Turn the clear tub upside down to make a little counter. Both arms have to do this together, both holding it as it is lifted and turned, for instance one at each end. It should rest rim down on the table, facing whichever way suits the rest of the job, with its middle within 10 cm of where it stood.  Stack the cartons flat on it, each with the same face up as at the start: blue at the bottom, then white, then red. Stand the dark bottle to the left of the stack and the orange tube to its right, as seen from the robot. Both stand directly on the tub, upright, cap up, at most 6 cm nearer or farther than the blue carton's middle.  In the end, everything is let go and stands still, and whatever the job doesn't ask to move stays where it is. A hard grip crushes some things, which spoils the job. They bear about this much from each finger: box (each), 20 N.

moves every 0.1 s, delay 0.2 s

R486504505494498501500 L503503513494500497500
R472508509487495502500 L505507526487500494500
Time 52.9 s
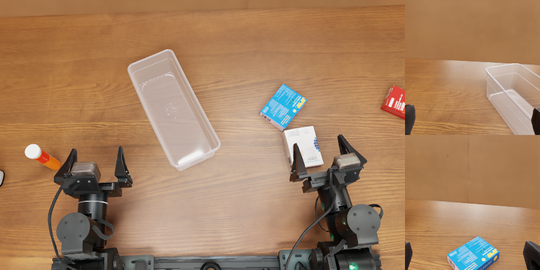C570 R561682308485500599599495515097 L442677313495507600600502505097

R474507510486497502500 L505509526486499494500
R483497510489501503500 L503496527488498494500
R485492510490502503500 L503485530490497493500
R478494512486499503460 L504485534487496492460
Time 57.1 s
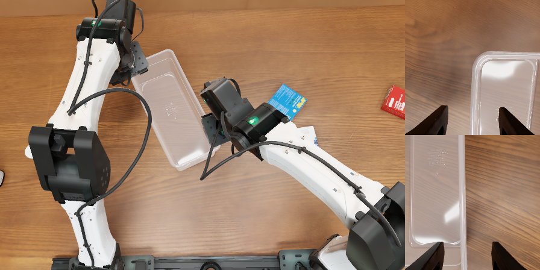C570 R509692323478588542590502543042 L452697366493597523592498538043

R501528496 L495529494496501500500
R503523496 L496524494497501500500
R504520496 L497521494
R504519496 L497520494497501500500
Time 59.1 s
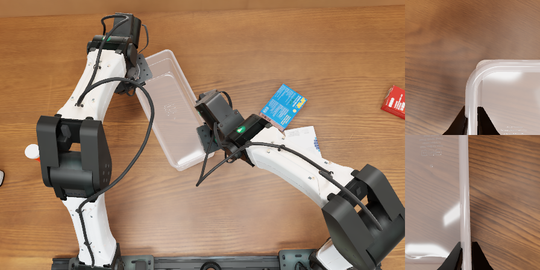C570 R507705323478589540590503544008 L452711365493597521593499537008

hold
R502500501
R502499501
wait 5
R502488501500499500495 L498488498500499500495
R503476501500498500495 L498476497499498500495
R506471505501492500495 L497471490498492499495
R510470512503486501505 L495468486499486499505
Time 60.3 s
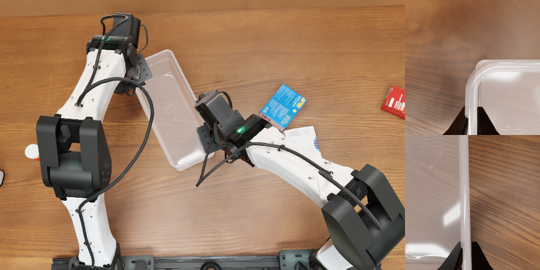C570 R507704322478590539590503544008 L452711364494598519593498537008

R515476520505480501500 L495471483501480498500
R516478523506476502500 L494472477501476498500
R516480524506473502500 L495474471501474498500
R515481523506472501500 L496477467500472498500
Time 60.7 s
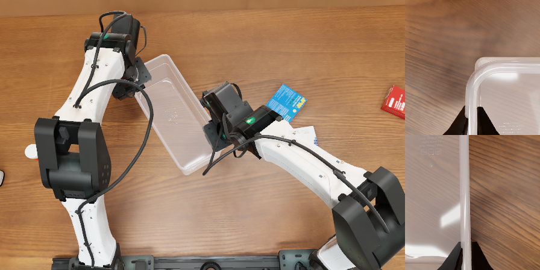C570 R511702322474591533584505554008 L452710358494599512588499548008

R513484525506472502500 L498480467499471498500
R510487527506471502500 L498483466499471498500
R508490527505470502500 L501485464499470497500
R507490527505470503500 L504485463499470496500
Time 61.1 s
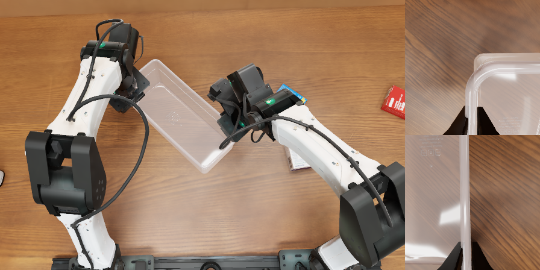C570 R519700327466590525568505574008 L453707346496600507574498568008

R505490528506471504500 L507484465499471496500
R504490528506471504500 L509485466500471495500
R502490527506471504500 L513486466500471495500
R502491528507471505500 L515486465500471494500
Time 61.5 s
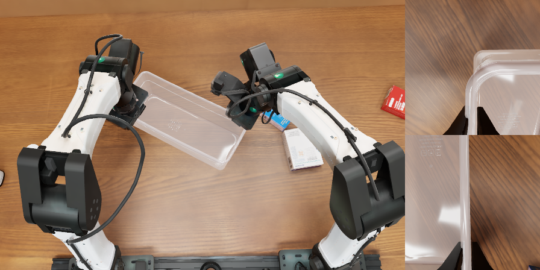C570 R523699333460591513545507589008 L455707333499600501553499585008

R501492528507471505500 L518486467501471493500
R500492527507472506500 L520487469502472493500
R499492524508479506500 L516488479502479495500
R499496522507482506500 L515492483502481495500
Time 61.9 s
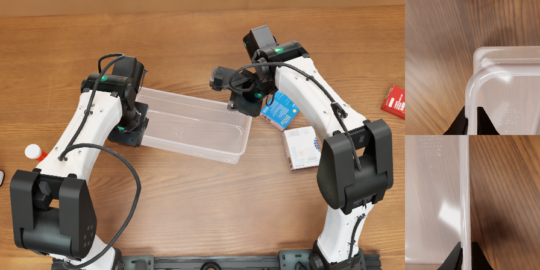C570 R525699339458591500520509598008 L460707321504600498528501596008

R500499519506484505500 L514496484502483495500
R499500517505487505500 L512497486502486496500
R500503514505491505500 L508499491502490497500
R501504513505494505500 L505501496502493498500
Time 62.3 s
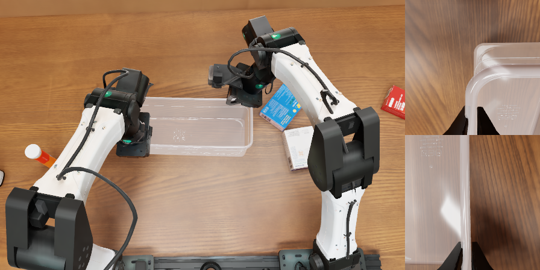C570 R525701344457590495502507600008 L465707315508600500511500599008

R501505511504496505500 L504501498502495499500
R501506510503497505500 L503501498502496500500
R501509507502498504500 L502503497501497500500
R501512506501498504500 L501505496
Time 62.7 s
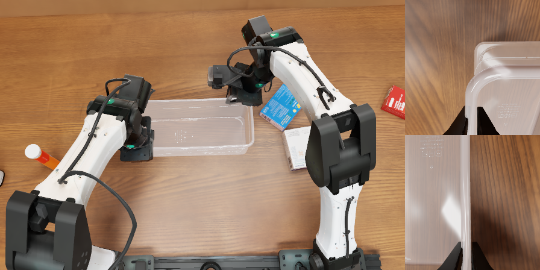C570 R526702346456590495497504600008 L466710314510599502506497600008

R502513504500499503500 L501506496
R502512503499499503500 L501507495
R501511503499499503500 L501506494
R501509503 L501506494498498501500
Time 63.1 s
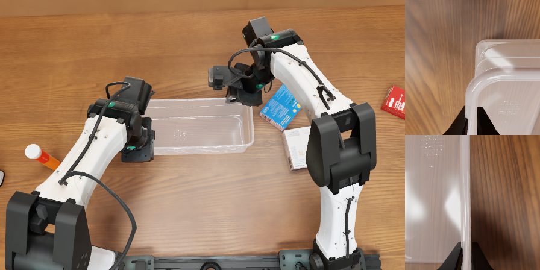C570 R526704346455589497496502600008 L467711314511599504505496600008

R501508503 L500505494497498501500
R500508503 L500505494497498501500
R500508503 L500505494497498501500
R500507503 L501505494497499501500
R500506502 L501505494497499502500
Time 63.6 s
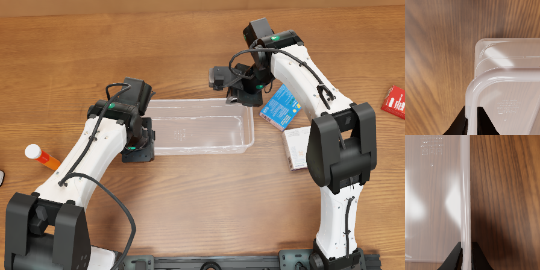C570 R526705346455589496496502600008 L467711314511599504505495600008

R500504501 L501505494497499502500
R500504501 L499505495497498501500
R500504501 L499505496498498501500
R501504501 L499505496
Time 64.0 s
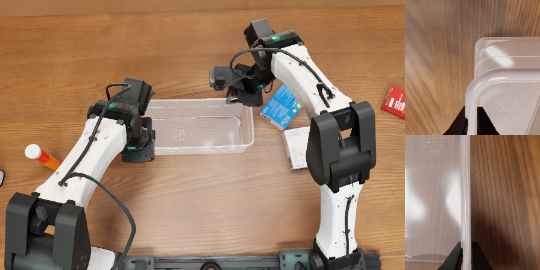C570 R526706347454588496496502600008 L467711315512599505505495600008

R501504501 L499505496498499501500
R501504501 L499505495497499502500
R501504501499500499532 L499505495497499502533
R501504501499500499532 L499505496498499501533
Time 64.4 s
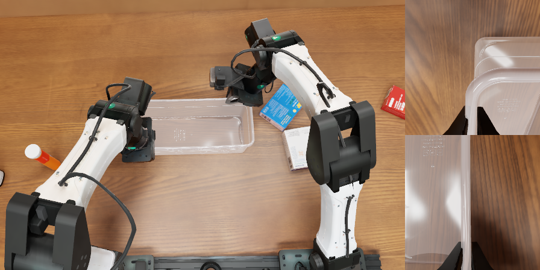C570 R526706347453588496496503600008 L467711315512599505505495600008

R500500501500500499516 L500500499500499501517
R497491501 L502493504
R497489501503500501500 L502492505
R496489501503500501500 L502492505
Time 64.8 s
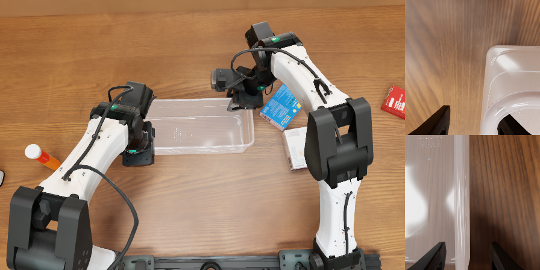C570 R527709347454589493496506600039 L466714312510600500503499600040

R496489501 L501492505
R497489501 L501492505
R498480502 L501484504
R499472502 L501476503
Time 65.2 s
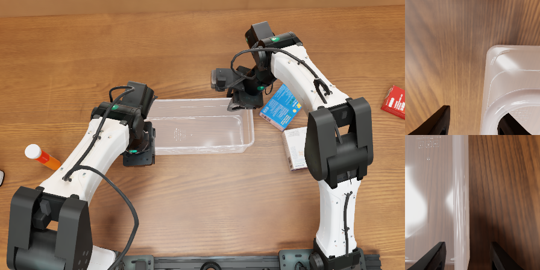C570 R527709347454589494497505600039 L466714312509600501503499600040

R499464504 L502469504
R498462504 L502466504
R498465505499507501500 L502465504502503497500
R499468504495514501500 L502465504501506495500
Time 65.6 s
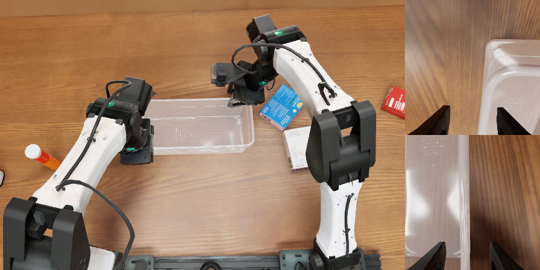C570 R527702347454589495497504600039 L466707312509600501503499600040

R499474502492520501500 L501471507502508493500
R498477502490523501500 L501478509502509491500
R498479500489524501500 L499488509501508492500
R498480500488525502500 L500494508501507493500
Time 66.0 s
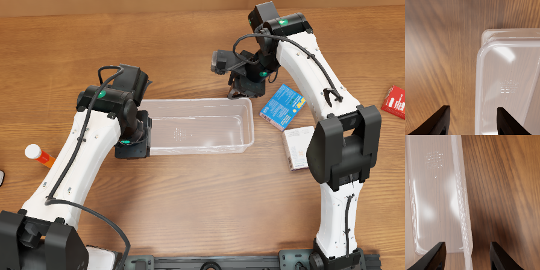C570 R526694348454589497510509599039 L466697312511599501508498600040

R498483499490522502500 L501499507500506495500
R499484500491519502500 L500501507499505495500
R499483499491519503540 L498501509499506494540
R499483500491520503540 L497503511498507494540
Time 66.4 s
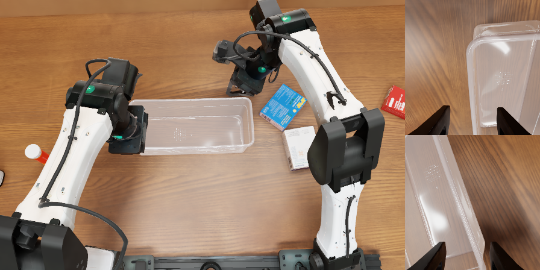C570 R525689347454589498532519593039 L466694314516599502513496599040

R501483499490522503524 L496504513499508493525
R503482499489523504507 L496504516500510491507
R505483499488524504500 L495503517500510490500
R508485498488524504500 L495503517500511490500
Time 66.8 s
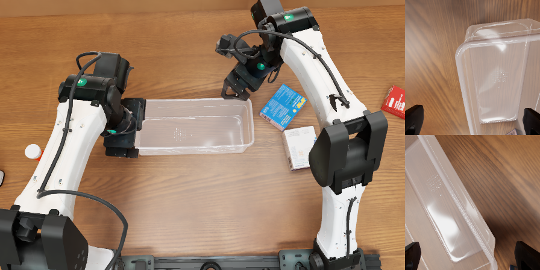C570 R524686346453589500551527581085 L463694318521598502518495598086

R508488498487525504500 L496503516501512490500
R509491496486525504500 L496503516502511490500
R510495493485525504500 L497503515503511490500
R510499494484525504500 L497503515503511490500
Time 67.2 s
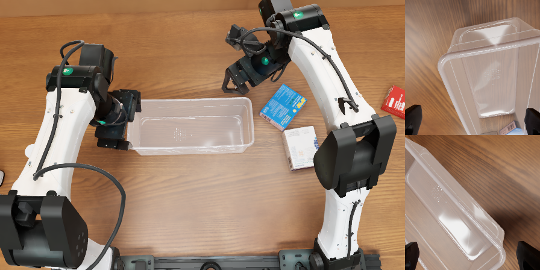C570 R525681346452588502568536563085 L461694323528596501525491596086

R510499495485525504500 L496503516503511490500
R509498496485525504500 L496503516504510490500
R510498496485525504500 L496503516504510489500
R509498497486525504500 L496503516504510489500
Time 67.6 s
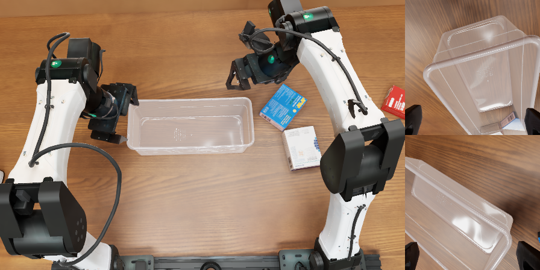C570 R527680344451587502581544539085 L458694328535594502533486594086

R510500496486525504500 L496503517505510489500
R510500496485525504500 L496503516505509490500
R510500496485524505500 L496503517506509490500
R510501496485524505500 L495503518506509490500
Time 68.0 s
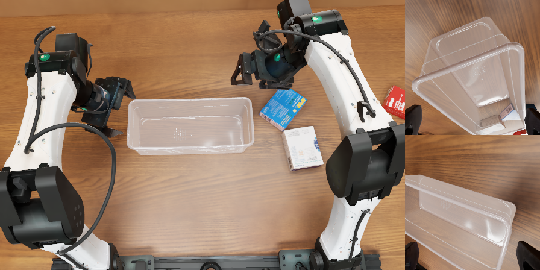C570 R528679344450587503586549516085 L456694332541591503538480590086

R509502496486524505500 L494505518507509490500
R509503496486523505500 L494505518507508490500
R508504496486523505500 L495506516506507491500
R508505496486522505500 L496506516506507491500
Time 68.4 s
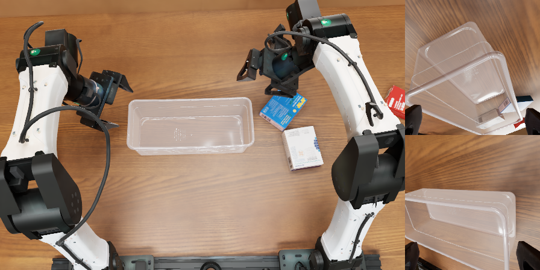C570 R531679345449586504585551485085 L454695337548588505543471586086

R507507496485523505500 L497507514506506492500
R507508496485524505500 L497508514506505492500
R505510496485524505500 L497508513505504493500
R504511496485523505500 L497508513505504494500
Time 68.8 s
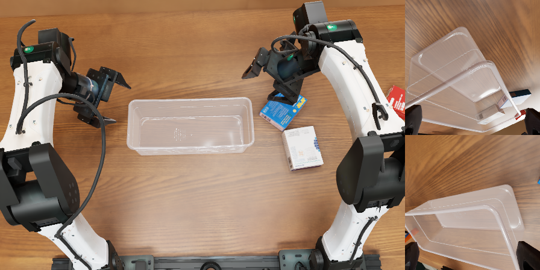C570 R532680346447585505578551463085 L453696340552585506545466583086

R502511496485521505500 L498507511504503495500
R502510496487519505500 L498506510504502495500
R502509497488517505500 L498506509504501495500
R502508497490515505500 L498506508503501495500
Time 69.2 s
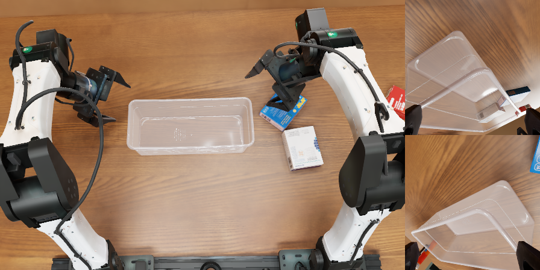C570 R532684347446584506564546439085 L452698341555583507547462580086

R502508497491514504500 L499508506501501495500
R502509496491513504500 L499509505501501496500
R502507496492510503500 L499509505501501496500
R502504497495506503500 L499508505501501496500
